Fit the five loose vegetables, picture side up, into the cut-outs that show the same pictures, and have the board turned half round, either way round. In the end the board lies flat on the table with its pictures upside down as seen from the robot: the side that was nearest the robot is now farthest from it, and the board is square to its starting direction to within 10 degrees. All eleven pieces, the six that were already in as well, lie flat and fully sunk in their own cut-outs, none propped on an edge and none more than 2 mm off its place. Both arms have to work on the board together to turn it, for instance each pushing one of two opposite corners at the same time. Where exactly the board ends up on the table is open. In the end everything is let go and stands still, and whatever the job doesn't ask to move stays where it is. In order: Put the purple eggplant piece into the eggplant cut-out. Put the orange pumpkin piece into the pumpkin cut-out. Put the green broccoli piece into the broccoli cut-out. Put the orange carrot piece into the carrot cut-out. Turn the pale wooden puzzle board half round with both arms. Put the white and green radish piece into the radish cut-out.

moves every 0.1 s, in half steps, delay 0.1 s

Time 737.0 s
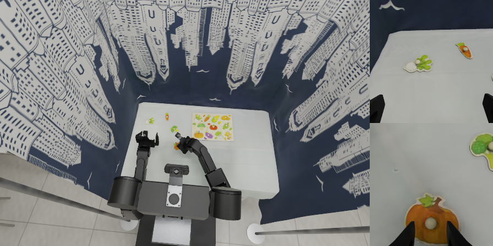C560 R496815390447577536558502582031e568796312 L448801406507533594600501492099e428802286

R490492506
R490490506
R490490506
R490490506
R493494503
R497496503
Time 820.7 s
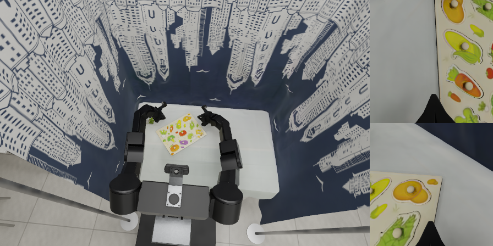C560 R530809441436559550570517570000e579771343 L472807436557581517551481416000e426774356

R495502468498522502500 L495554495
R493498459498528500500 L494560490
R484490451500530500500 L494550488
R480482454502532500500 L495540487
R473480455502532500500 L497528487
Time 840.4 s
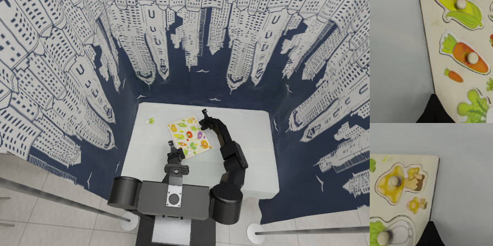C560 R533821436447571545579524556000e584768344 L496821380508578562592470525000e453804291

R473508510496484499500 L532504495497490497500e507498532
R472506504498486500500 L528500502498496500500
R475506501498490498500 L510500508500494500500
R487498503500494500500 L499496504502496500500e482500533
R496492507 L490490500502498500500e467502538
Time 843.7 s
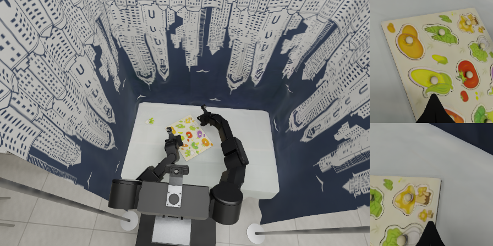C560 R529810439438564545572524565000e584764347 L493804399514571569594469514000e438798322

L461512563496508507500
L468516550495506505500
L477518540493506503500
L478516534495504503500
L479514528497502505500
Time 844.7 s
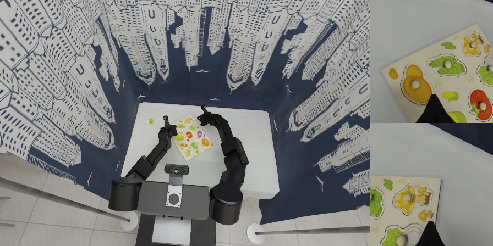C560 R529810439438564545572524565000e584764347 L486804416521573565596471501000e429792333

L488516516
L489516512495500503500
L490514508
L491514504
L491516502
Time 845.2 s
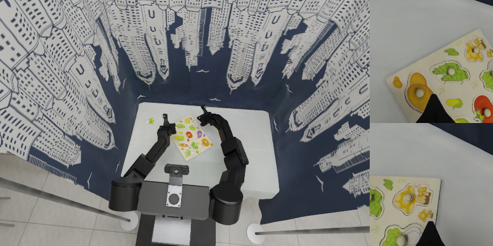C560 R529810439438564545572524565000e584764347 L485803419521573565596472500000e428791334

L494516501
L496512501
L498506500
hold
hold
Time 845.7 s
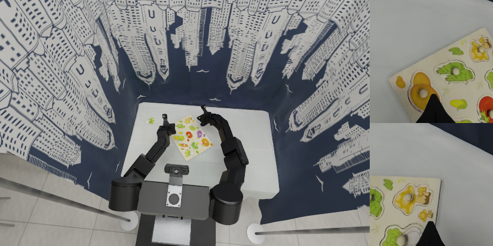C560 R529810439438564545572524565000e584764347 L484805419520574564596473501000e428791334

L500502502e500500500
L501504506500504502500e500498502
L499504514501508504500e499496506
L497504524501510506500e499492512
L495506532500512508500e498490518
L492508537500516510500e498488520
L491512539500518510500e497486522
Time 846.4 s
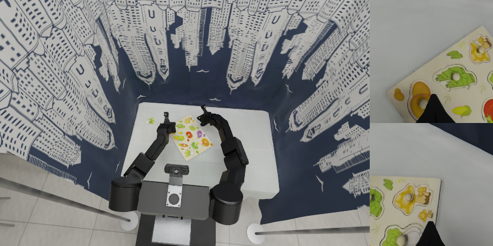C560 R529810439438564545572524565000e584764347 L485806423523575562597478490000e428790337

L486516542497520512500e497484524
L486518542497522514500e496482526
L482518543497522512500e496482526
L483520539495524511500e496480526
L480522534494526509500e496480528
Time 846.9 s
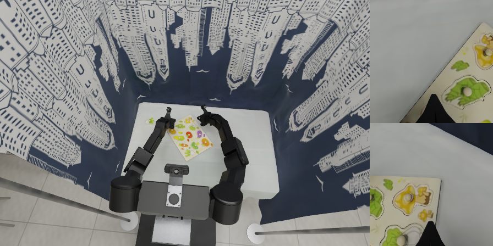C560 R529810439438564545572524565000e584764347 L484810433530578555594487468000e427786342

L481520531494528509500e496478528
L480520526494526507500e496476528
L481520522492526506500e496476528
L482518516491528504500e496476528
L481514512491528502500e496476526
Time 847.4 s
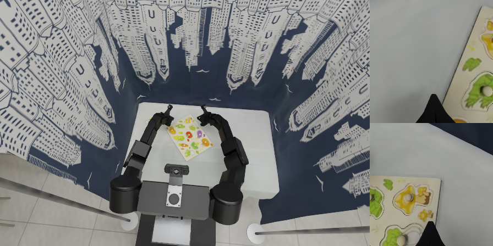C560 R529810439438564545572524565000e584764347 L482814438539582542582490443000e426781349

L482510506492526498500e495476523
L482510500492526498500e495478521
L482508496494526499500e496478520
L484504496495522497500e498480520
L487502495495520497500e498480518
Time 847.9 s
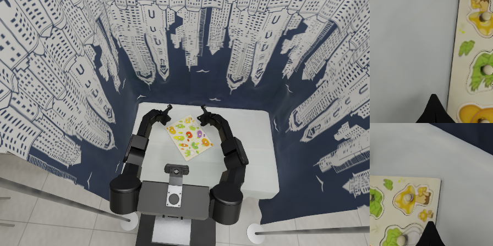C560 R529810439438564545572524565000e584764347 L480815438550583526563486424000e426775354

L489500493495518497500e498482516
L491498494497516497500e499484514
L493498494497512495500e498488510
L493498496497508497500e498490508
L494500499e499494506
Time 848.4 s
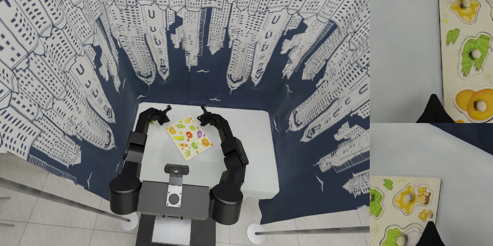C560 R529810439438564545572524565000e584764347 L479815435556581515550482415000e426772357

L496498501e498496502
L498498502
hold
hold
hold
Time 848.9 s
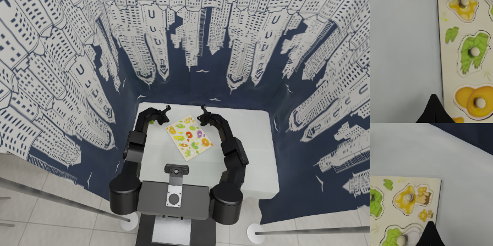C560 R529810439438564545572524565000e585765346 L478815435557581514549481415000e425771358

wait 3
R504502491498508500500 L500506498
R506502483498514500500 L499516496
R508500463500520500500 L497522493
R512498456500526498500 L494532488
R510490447502528498500 L495530487
R508486448502530498500 L497528485
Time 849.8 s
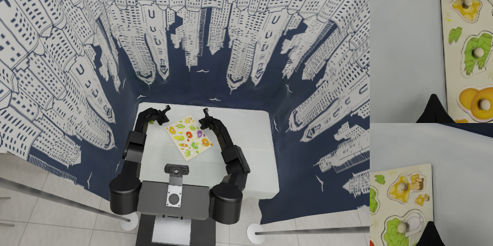C560 R532812433449566555584526547000e588773336 L478816436558580516549481415000e425771358

R506482448504530499500 L499522487
R508484448504532499500 L499522487
R510486447502532498500 L499520487
R508488446502532500500 L497520487
R505488450502532500500 L499518487
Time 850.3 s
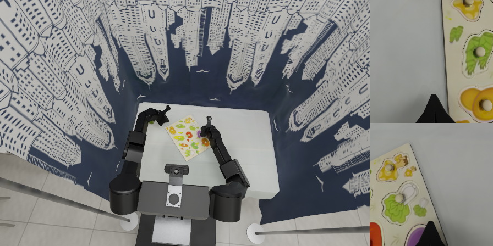C560 R538812420470568567595524517000e588784320 L478816436558580516549482415000e425771358

R499488449502530502500 L499518487
R495488450502530502500 L498518489
R501490451500532502500 L498516489
R499492451499532504500e452534460 L499508494
R501492451502534502500e450534460 L500504498
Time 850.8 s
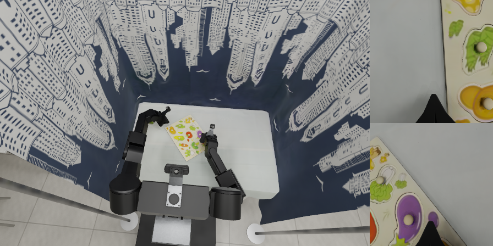C560 R543812408494570571596523486000e582792309 L478819435557581515549481415000e425772357

R501496449501534504500
R503496449500532502500
R505494450500534502500
R499496451499532504500
R495500450499532504500
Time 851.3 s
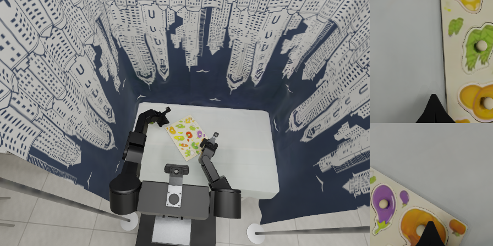C560 R548812395517571569586523454000e572798301 L478819434557581515549481415000e425772357

R501500451499534504500
R498502452499532504500
R500504455499530504500
R496504472499516504500e449514472
R494516492500506502500e454512475
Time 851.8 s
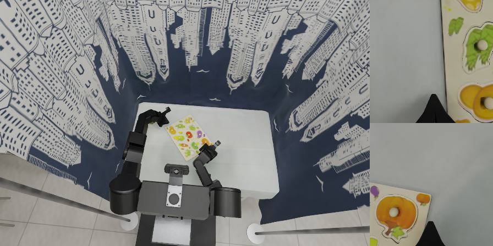C560 R550813383534572560569524432000e563801296 L478819434557581515549481415000e425772357

R500524498500508502500
R498530500498506502500
R498528500
R493524496
R496518501
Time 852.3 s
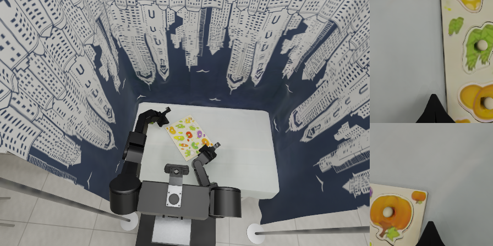C560 R551816383536571560566526430000e557803292 L478819434557581515549481415000e425772357

R497518505
R494520507
R495516505
R493514505
R494514507
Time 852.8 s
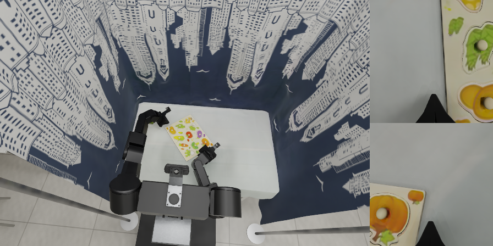C560 R551819383536571560566525429000e557803292 L478819434557581515549481415000e425772357

R495510505
R495506503
R495502503
R497502503
R495502503
R495502503
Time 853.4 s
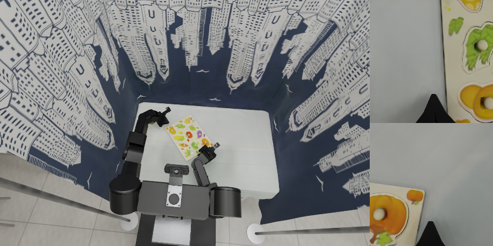C560 R551820384536572559566525429000e556803292 L478819434557581515549481415000e425772357

R497500503
hold
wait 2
R501502506 L500508498
R502504511 L499518494
R497506512 L502516490
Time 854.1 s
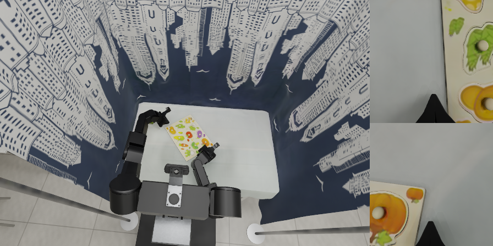C560 R550821384536572559566525429000e555803292 L478820434557581515549481415000e425772357

R497502514 L507512487
R495502513 L510510482
R495500511 L513508478
R499500514 L512508474
R500500518500496502500 L511508472499498496500
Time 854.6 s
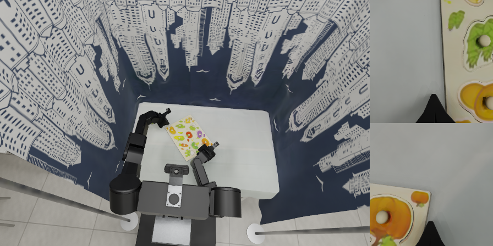C560 R550821386537572559566525429000e555803294 L478821433555582515550482415000e425774356

R503500521500494502500 L507510471499496496500
R508498518500492500500 L505510470497494497500
R512498521500490498500 L503508470497494497500
R516498522500488498500e541492517 L501508469497492495500
R515498524500488498500e541490517 L499508467497492495500
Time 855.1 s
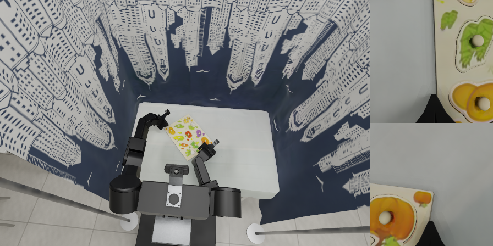C560 R550821390532572561569526433000e557802296 L477821430555581518555481419000e424779350

R515498524499486496500 L499508467497492497500
R510500521498488498500 L499508467497492497500
R510500521500488498500 L501506469497492495500
R509500516500492498500 L502508474497494495500
R509500514500492498500 L504508474497496497500
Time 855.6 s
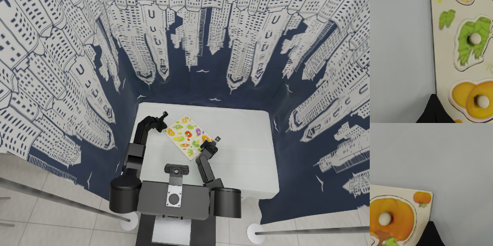C560 R552821394526572564576526440000e563801298 L475821426554581522562479424000e423784343

R508500518498490500500 L504508474497494497500
R509500514498494500500 L506508475497496495500
R507500514500494498500 L506508475497496495500
R503500513500492498500 L505508477497496495500
R504500509 L509510479
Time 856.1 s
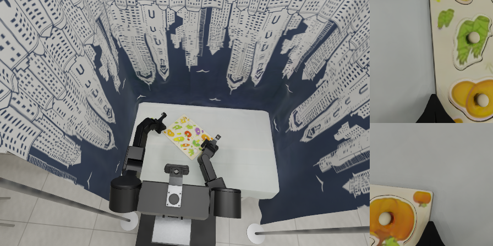C560 R552821397522572566579526445000e566800299 L473821424554581524565478428000e423787339

R505500505 L510510482
R505500503 L512508484
R505500503 L512508484
R505500505 L512508484
R505500503 L512508484
R505500503 L511510486
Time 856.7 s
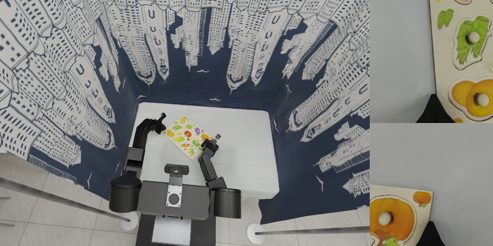C560 R552821398521572566580526446000e567800300 L473821423554580525566478428000e423788338

L510506490
L510504494
L510504494
L510504494
L510504494
L509504496
L507504495
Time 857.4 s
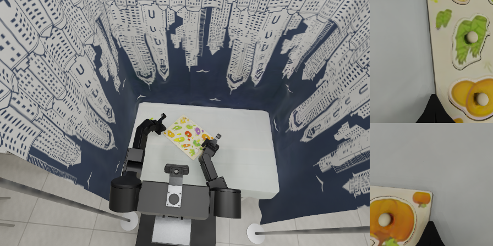C560 R553821398522572566580525446000e568800300 L473821422555580525566477428000e423788337

L507504497
L507504495
L507504495
L507504497
L507504497
L507504495
L507504495
L505504497
L505504497
R499498504 L506504491498498500500
R503498507500496500500 L507502487
R505498513500492500500 L506502483498496500500
R507498516500490500500 L502500482498494498500
R508500518500490500500 L500500480498492498500
R508500520500488500500 L499500479498490498500
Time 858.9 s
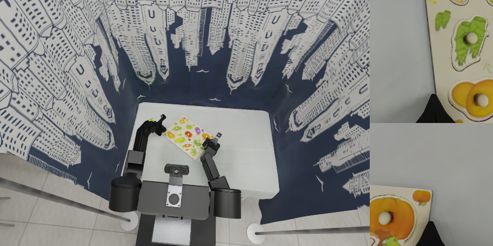C560 R554821400518572567584525451000e571799301 L473821420554580526569475432000e424790333

R509500523500488500500 L497500477500490500500
R507500522500488500500 L497500479500490500500e488510471
R507500522500488500500 L497500479500490500500e485508474
R505502522500488500500 L493500478500492502500
R501500523500488500500 L491500477500492502500
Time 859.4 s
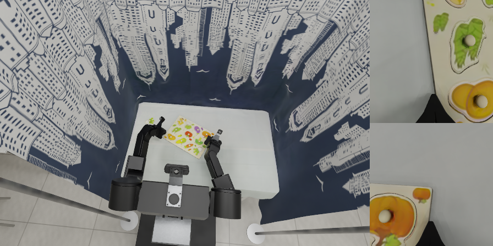C560 R555821405510572569589525461000e576796303 L473821415553579530575472440000e424794326

R501502521500488500500 L490500479500490500500
R503502521500488500500 L492498480500488500500
R503502521500488500500 L494498480500488502500
R503502523498488500500 L494498480502488502500e494508474
R503502521498488500500 L494498480502488502500e490506473
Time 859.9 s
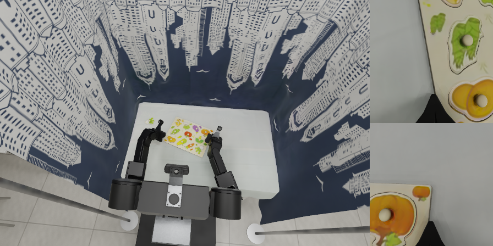C560 R555821410501572570593525472000e580794307 L473821410551579535580470449000e425797319

R501502521500488500500 L493498478501492504500
R498502520500486500500 L492498482501492504500
R500502520500486498500 L491498484501488504500
R499504522498486498500 L496498483502488502500
R498504520498488500500 L494498480502488500500
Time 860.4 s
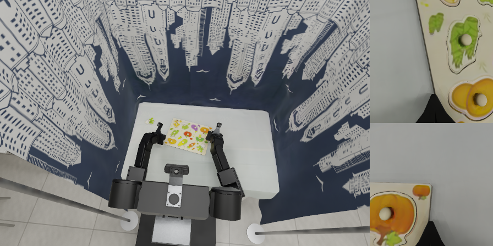C560 R554821416492572569595525484000e583791311 L473821405548579539585470457000e426799312

R498504520500488500500 L494498482502488502500
R498504520500488498500 L494498482500488502500e499504477
R498504520498488498500 L496498483500488502500e497504479
R496504520498486500500 L496498483502490502500
R496506520498486500500 L496498483502488502500
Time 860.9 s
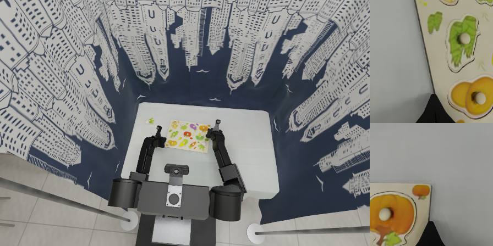C560 R552821421484572568597525496000e585788316 L474821400544578544589468466000e429801305

R498506518498488498500 L500498484502488502500
R496506520500488498500 L500498482500488502500
R494506517500488500500 L497498485500488502500
R495506515498490500500 L499498485502490502500
R493504513498490500500 L494500490502490502500
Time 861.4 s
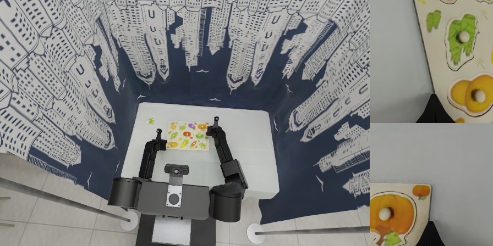C560 R551821426476571566596525507000e587785320 L475821395540578548592468476000e433803299

R490504510498490500500 L492500492500490502500e492500490
R502498502500496498500 L482494498502494502500e478498497
R515490499502500498500 L473488502505500503500
R513472497508502500500 L472470506512498503500
R513458499512504501500 L471454512516494504500
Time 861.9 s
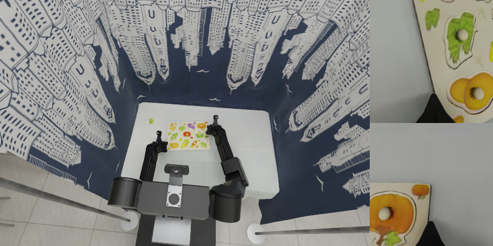C560 R550821428474572565596525511000e588783323 L476821392539578549592466480000e434803295

R504440501518502502500 L473438512520494502500
R503440497518504502500 L475420521524494501500
R508466492510504500500e499512479 L477438521518494504500
R508486494 L477464519511496505500
R507500495 L480478518507496504500
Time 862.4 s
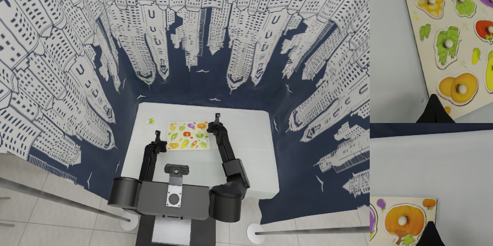C560 R551810429474564572596525512000e589783321 L475813391539573556592467479000e434803293

R501504494 L480480518507496504500
R501504494 L482480516507498504500
R501504494 L482480516507498504500
R499502496 L482480516507498504500
L485486513505498503500
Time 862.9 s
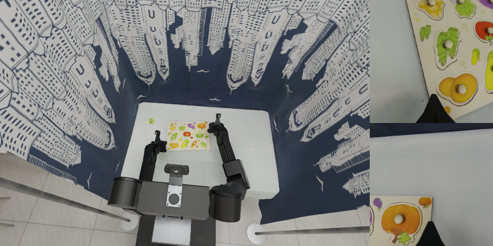C560 R552810428475564572596525511000e589784320 L475812391539573556592467479000e434803293

L487490511
L492490510
L496492507
L497496505
hold
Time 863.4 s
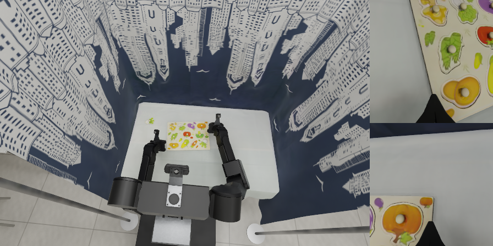C560 R552810428475564572596525512000e589784320 L473811393538572558593468479000e433803294

hold
R500482500502500500540 L493492511502494502532
R500464500506502501540 L487484522505488503532
R502438502510502500540 L483484541505482503524
R502424500512502501531 L476492554503478507505
R503426503512502501518 L486498552499482504500
